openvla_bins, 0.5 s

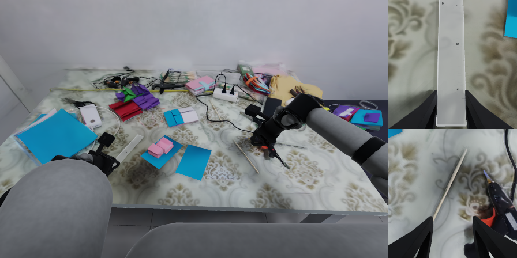R 238 40 724, -29 48 83, 65 -53 54, 43. L -311 133 749, 26 16 95, 90 31 -30, 29. Base. Camera 643, 1 -70 -72

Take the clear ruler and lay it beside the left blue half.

128 128 128 128 128 128 126 128 126 128 129 128 128 42 128 128 128
